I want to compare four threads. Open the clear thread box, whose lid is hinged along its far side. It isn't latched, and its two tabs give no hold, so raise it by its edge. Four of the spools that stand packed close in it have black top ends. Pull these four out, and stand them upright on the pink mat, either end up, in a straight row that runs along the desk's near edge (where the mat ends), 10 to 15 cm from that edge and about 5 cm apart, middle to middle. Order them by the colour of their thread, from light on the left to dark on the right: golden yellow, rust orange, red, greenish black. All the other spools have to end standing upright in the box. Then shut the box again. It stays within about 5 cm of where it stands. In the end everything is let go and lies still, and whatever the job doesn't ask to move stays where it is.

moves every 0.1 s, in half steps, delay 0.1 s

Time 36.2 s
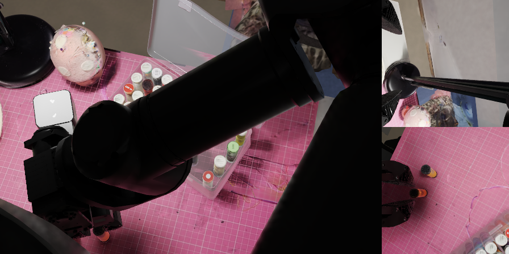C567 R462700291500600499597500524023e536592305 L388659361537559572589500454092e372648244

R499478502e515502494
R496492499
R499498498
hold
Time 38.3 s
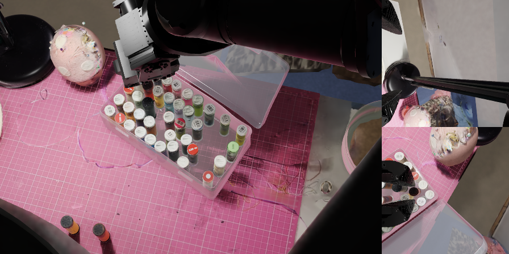C567 R479697353492596527596499529023e547592299 L388659361537559572589500454092e372648244

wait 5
R499508498
R498516499
R499516498
R501514498
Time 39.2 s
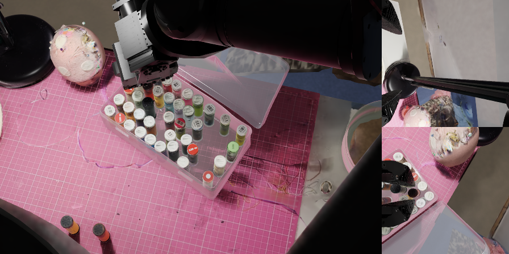C567 R479699353492596527596500529023e546593299 L388659361537559572589500454092e372648244

R502510499
R502508499
R502508499
R502510499
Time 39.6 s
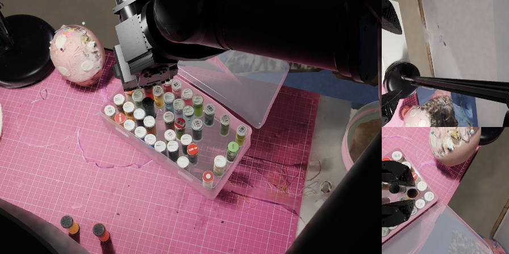C567 R479701353492596527596500529023e546594299 L388659361537559572589500454092e372648244

R501510498
R501508498
R501506498
R502504499
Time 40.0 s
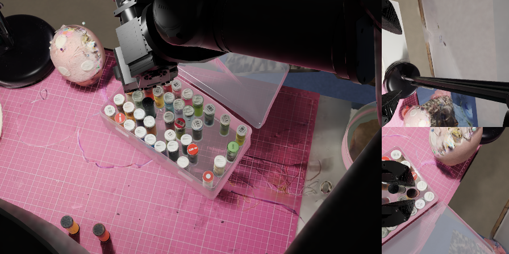C567 R478702353492596527596500529023e545595299 L388659361537559572589500454092e372648244

R502502499500500500494
R502502499500500500494
R502502499500500500488
R502500499500500500489
